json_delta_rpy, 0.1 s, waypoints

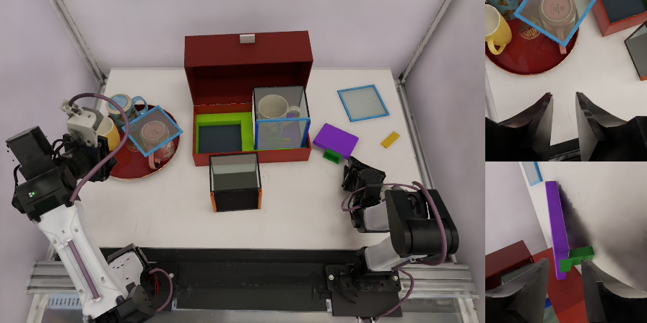R 336 -314 50, 86 -25 -44, -40 19 -90, 36. L 212 338 306, 80 -21 -57, -26 -97 -1, 26. Camera -174 9 981, 49 2 -87, 1 -100 -1

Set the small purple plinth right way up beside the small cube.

{"right": {"position": {"x": 10.9, "y": -1.3, "z": -0.1}, "rotation": {"roll": 0.1, "pitch": 0.1, "yaw": -0.1}, "grip": 0.42}, "left": {"position": {"x": 0.5, "y": 0.0, "z": -0.8}, "rotation": {"roll": 0.1, "pitch": -0.1, "yaw": 0.0}}}
